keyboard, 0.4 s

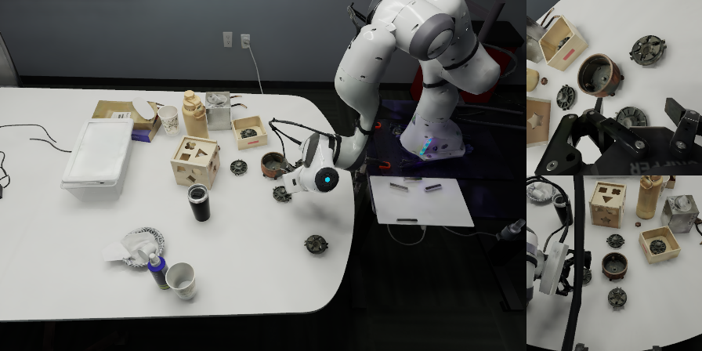R 119 1032 855, -17 74 66, 85 44 -28, 88. Camera 1140, 0 77 64, 100 0 0

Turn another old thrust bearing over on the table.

> a22 f22 s33 i19 q14 l18 x1
